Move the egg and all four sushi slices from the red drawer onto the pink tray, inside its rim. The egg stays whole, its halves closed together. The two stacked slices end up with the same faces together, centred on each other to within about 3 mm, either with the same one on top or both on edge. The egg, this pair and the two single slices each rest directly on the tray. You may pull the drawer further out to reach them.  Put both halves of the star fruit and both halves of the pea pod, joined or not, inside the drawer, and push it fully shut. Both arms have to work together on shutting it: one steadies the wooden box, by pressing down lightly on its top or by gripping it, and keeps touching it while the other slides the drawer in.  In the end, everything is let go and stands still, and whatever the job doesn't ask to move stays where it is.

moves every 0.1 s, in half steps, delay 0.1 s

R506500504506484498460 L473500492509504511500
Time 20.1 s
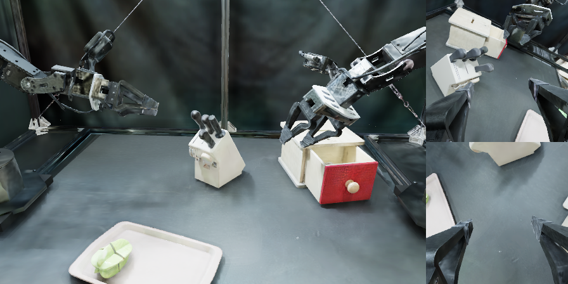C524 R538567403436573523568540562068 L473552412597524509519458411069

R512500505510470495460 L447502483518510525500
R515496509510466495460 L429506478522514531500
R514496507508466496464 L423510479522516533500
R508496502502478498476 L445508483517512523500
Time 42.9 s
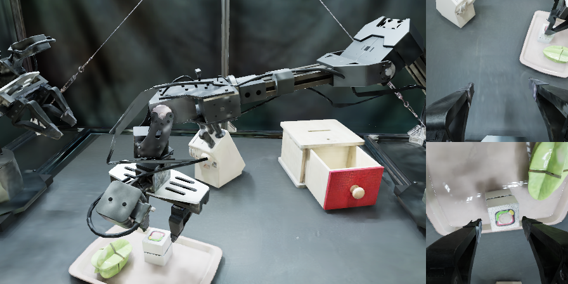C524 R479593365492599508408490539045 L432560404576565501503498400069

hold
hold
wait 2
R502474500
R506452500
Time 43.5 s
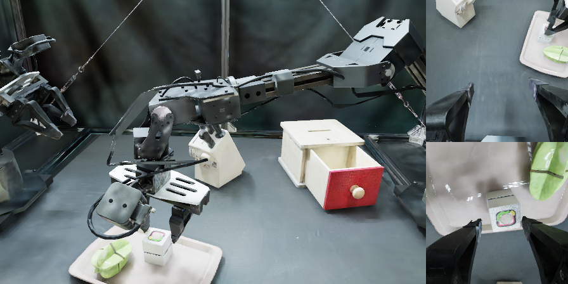C524 R479594365493599508408490539045 L432560404576565501503498400069

R518414507
R529382510
R544396523498494506500
R558432536498488502500
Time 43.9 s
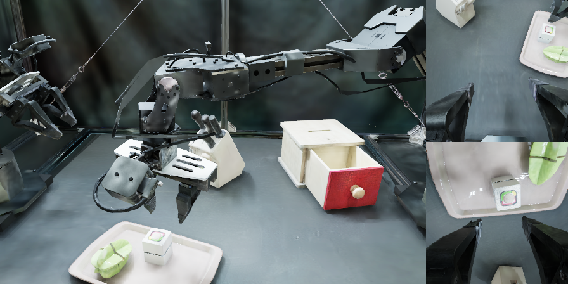C524 R483582366494599508408491538045 L432560404576565501503498400069

R565456546498486502500
R566468556496488502476
R568474560496488502476
R570480560496488500486
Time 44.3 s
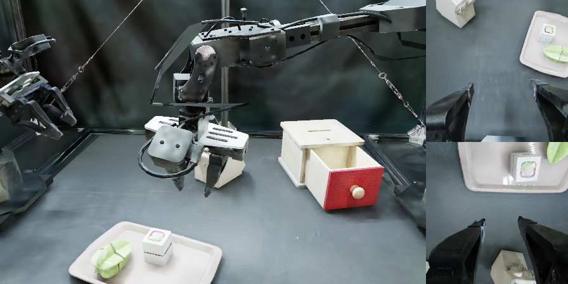C524 R494576372493600506404491528030 L432560404576565501503498400069

R545486543498494500500
R547488541498494500500
R557490545498490500500
R567486554496488500500
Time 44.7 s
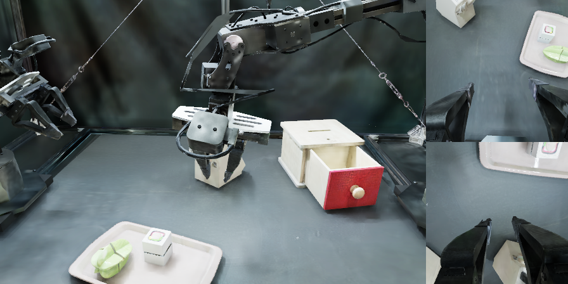C524 R503574378493600505403492521023 L432560404576565501503498400069

R547490541496494500500
R549494541498494500500
R559494542498490500500
R569490552496488498500
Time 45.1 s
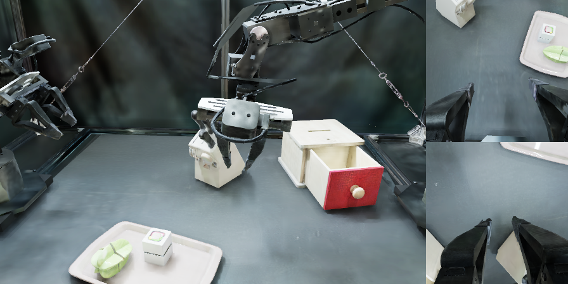C524 R513572385492600503401491514023 L432560404576565501503498400069

R549494541496494498500
R549498541498494498500
R559498542498490498500
R571496550498488498500
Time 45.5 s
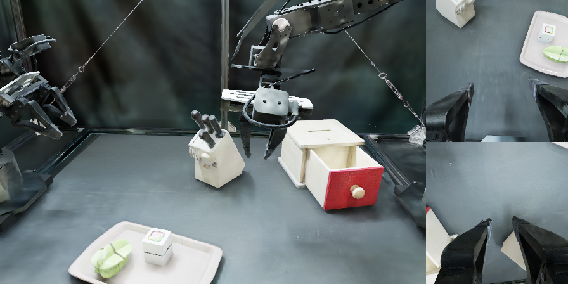C524 R522570391492600501401492506023 L432560404576565501503498400069

R551498541498494498500
R550500537496494498500
R561502540496490496500
R571500550496488496500
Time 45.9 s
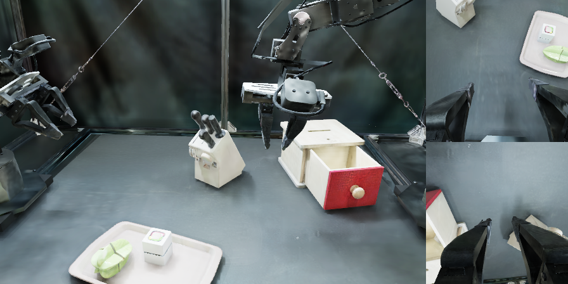C524 R531568398491600499400491498023 L432560404576565501503498400069

R550502537498494496500
R554504535498494496500
R562504538496490496500
R573500552496490494500
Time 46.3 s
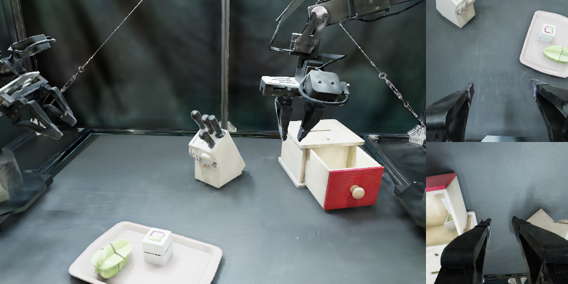C524 R540566404491600498401491490023 L432560404576565501503498400069

R552504537496496494500
R556510527496498492500
R568514524495496490500
R576514531495496490500
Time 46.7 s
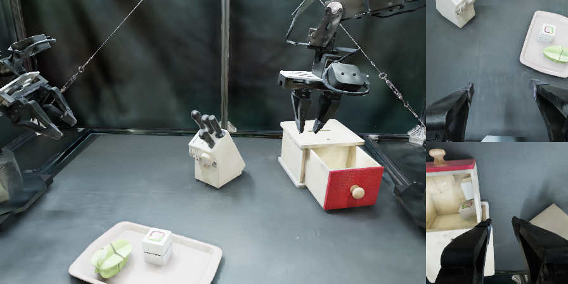C524 R549565411492600497402491485023 L432560404576565501503498400069

R560514524496498492500
R551516515495502490500
R549518509495502490500
R547518509495502490500
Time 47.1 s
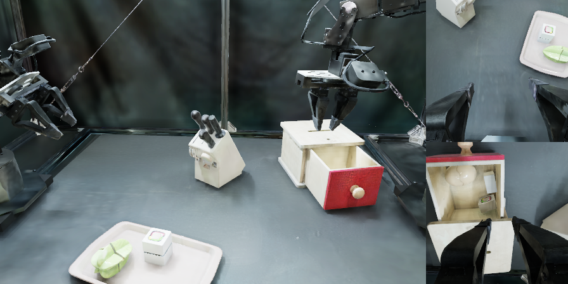C524 R559565414494600496402494483023 L432560404576565501503498400069

R543518509495502490500
R534516506496502492500
R530516506496502492500
R528516504496502492500
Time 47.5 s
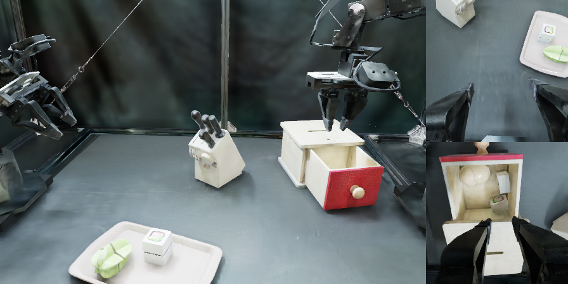C524 R564566416496600496402496483023 L432560404576565501503498400069

R526516504496502492500
R526516504496502492500
R526518504495502490500
R520516503496502492500
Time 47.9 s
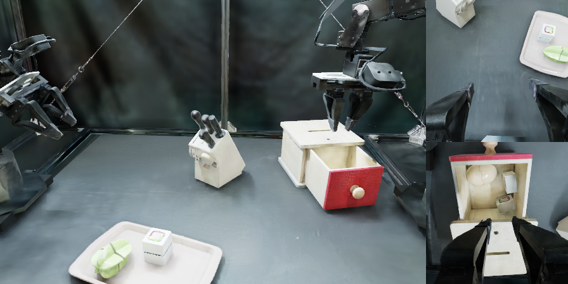C524 R567567417497600495402497483023 L432560404576565501503498400069

R514514501496502494500
R512512501498502494500
R510514501498502494500
R510514499496502494500
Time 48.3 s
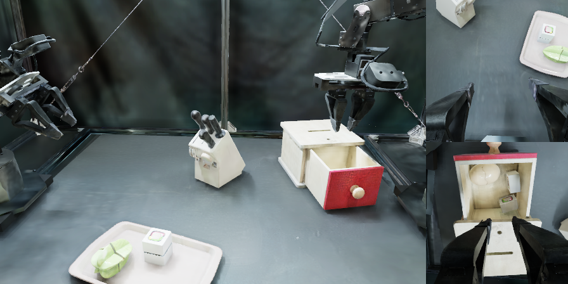C524 R568567417498600495401497483023 L432560404576565501503498400069

R510514499496502494500
R506510500498500494500
R504508500
R502504500
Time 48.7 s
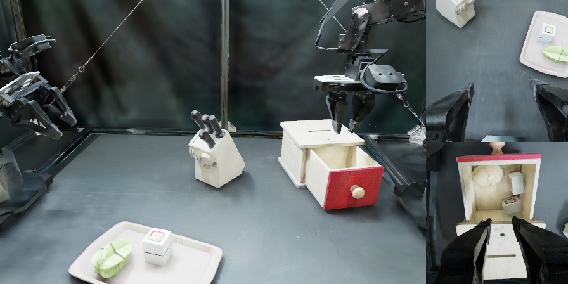C524 R569568417500600494401499484023 L432560404576565501503498400069

hold
hold
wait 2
R493510490501500516500
R487520481502500530500
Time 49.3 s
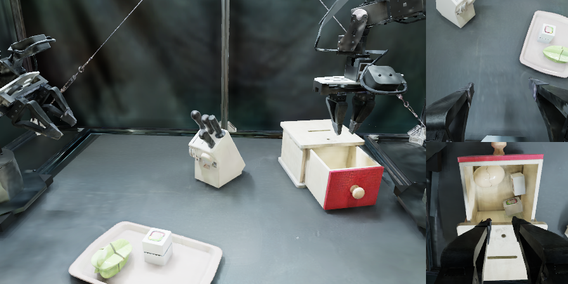C524 R569569417500600494401499483023 L432560404576565501503498400069

R481526477504502540500
R481526477505502542500
R481526477503502542500
R481526477503502542500
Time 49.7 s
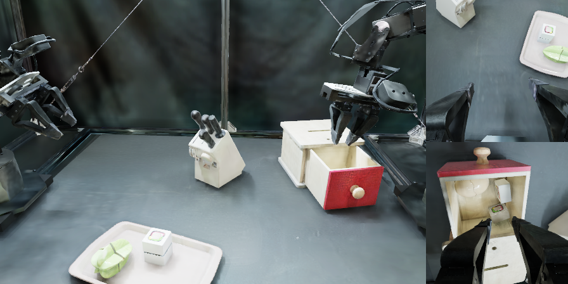C524 R566573412478598496404478482023 L432560404576565501503498400069

R485536483502504530500
R491546491501504520500
R496534494501502510500
R496532500
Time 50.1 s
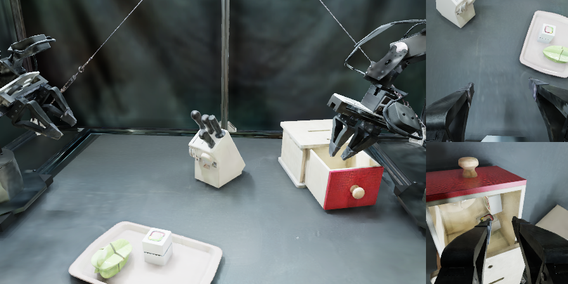C524 R564579410462592498409462481022 L432560404576565501503498400069

R496532502
R496532502
R498528500
R498518502
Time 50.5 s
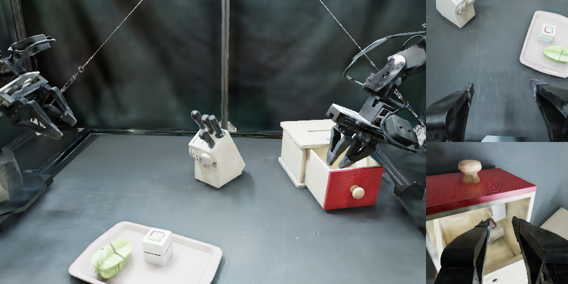C524 R563584410461592498410461481022 L432560404576565501503498400069

R498516500
R496516500
R496518500
R496518500
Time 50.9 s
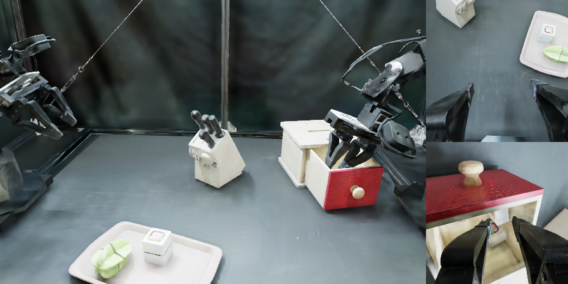C524 R563587410461592498410461482022 L432560404576565501503498400069

R496516500
R498512498
R500508498
hold
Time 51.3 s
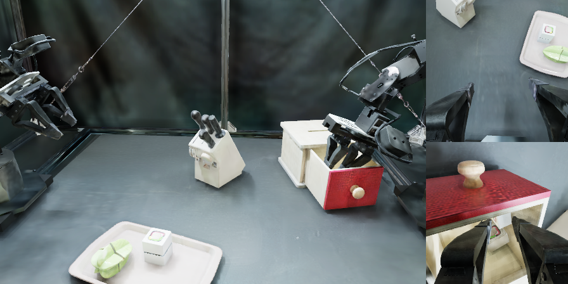C524 R563589411461592498410461482022 L432560404576565501503498400069

hold
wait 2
R496510494
R491518491498498498500
R492518493
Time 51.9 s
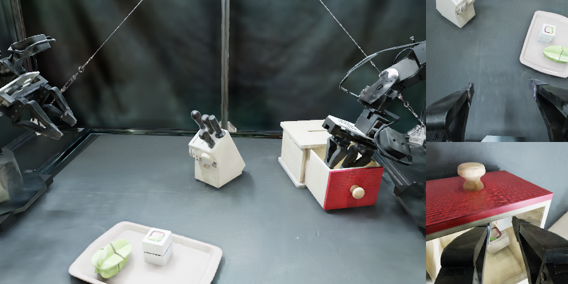C524 R562591410461592498410461483022 L432560404576565501503498400069

R496516494498498496500
R498514496
R498512498
R498506500500500498500
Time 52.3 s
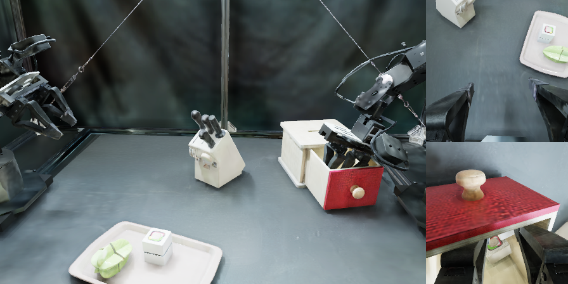C524 R561593409462593496409462482022 L432560404576565501503498400069

R500504498
R504502502
R504502506
R507500510
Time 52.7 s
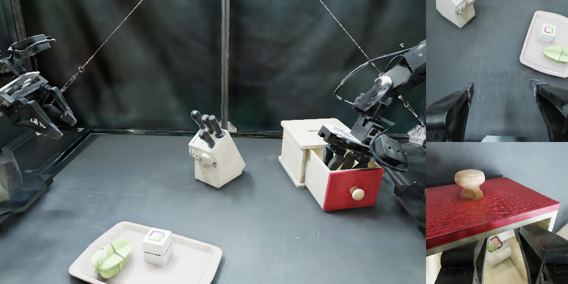C524 R561594409463593496409463482022 L432560404576565501503498400069

R510502507498500498500
R511500511
R511500511
R508500507
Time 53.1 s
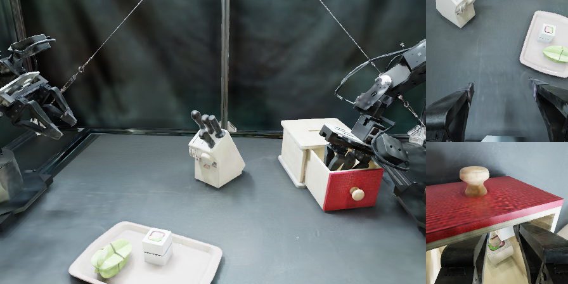C524 R562594410463593495409463482022 L432560404576565501503498400069

R506500506
R504502506
R504500506
R504500504
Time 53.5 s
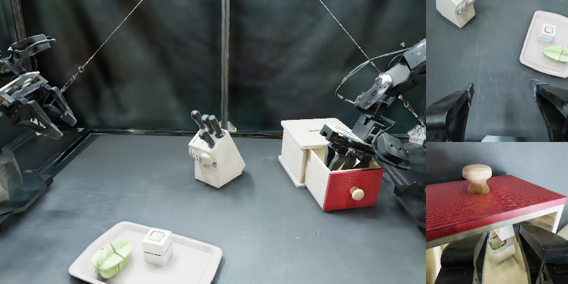C524 R563594410463593495409463482022 L432560404576565501503498400069

R504502504
R502502504
R502500504
hold
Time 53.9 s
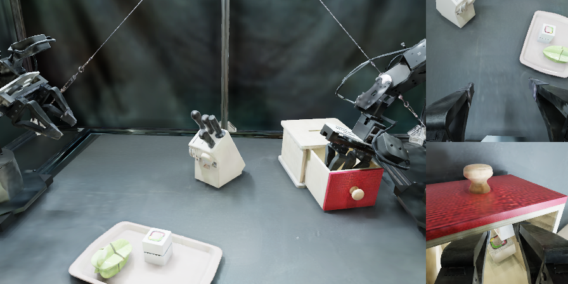C524 R563594411463593495409463482022 L432560404576565501503498400069

hold
hold
hold
R500496502500494498510
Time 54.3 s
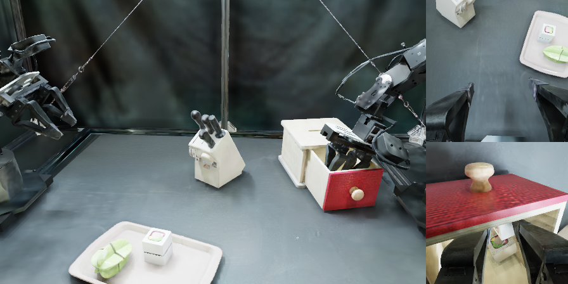C524 R563594411463593495409463482022 L432560404576565501503498400069

R500492504500488498510
R498488506500482500506
R498488508500482500500
R496490506500490500500
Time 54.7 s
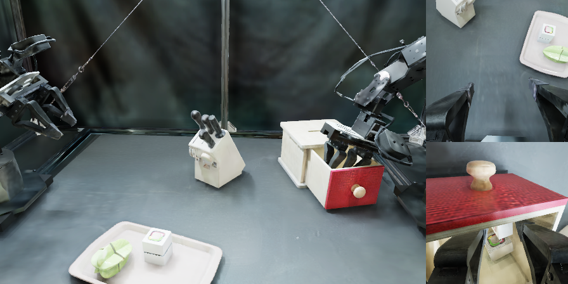C524 R564593411465593493410464475030 L432560404576565501503498400069

R496494504
R494494502
R490492503
R492494502
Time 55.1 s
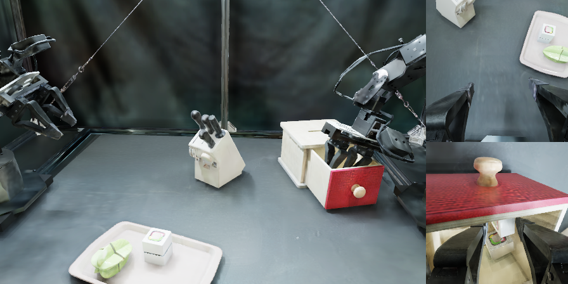C524 R564593412466594491410465472031 L432560404576565501503498400069

R492492502
R492494500
R492496500
R496498500
hold
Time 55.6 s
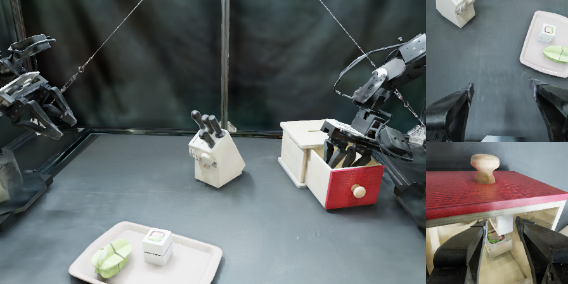C524 R564592412466594492411465472031 L432560404576565501503498400069

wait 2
R498502504500504502500
R498504508498512504500
R498510508500502504500
R502516506502490500500
